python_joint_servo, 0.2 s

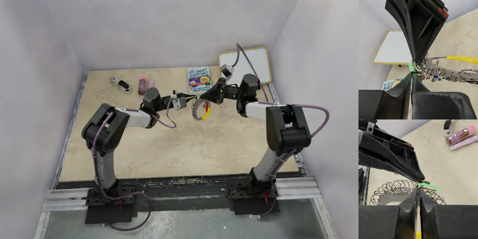R joints 4 100 51 47 -70 19, 379 -113 205, 27 96 -2, 89 -26 -37, 2. L joints -32 114 58 62 46 30, 380 -69 198, 18 -98 7, -80 -19 -57, 2. Camera -149 13 879, 52 -2 -86, -4 -100 -1
right.servo_j([0.066, 1.747, 0.884, 0.815, -1.223, 0.334])
right.gripper.move(0.002)
left.servo_j([-0.564, 1.981, 1.020, 1.078, 0.811, 0.528])
left.gripper.move(0.002)

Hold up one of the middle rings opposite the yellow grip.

right.servo_j([0.068, 1.745, 0.885, 0.818, -1.218, 0.332])
right.gripper.move(0.000)
left.servo_j([-0.559, 1.981, 1.028, 1.076, 0.812, 0.521])
left.gripper.move(0.000)
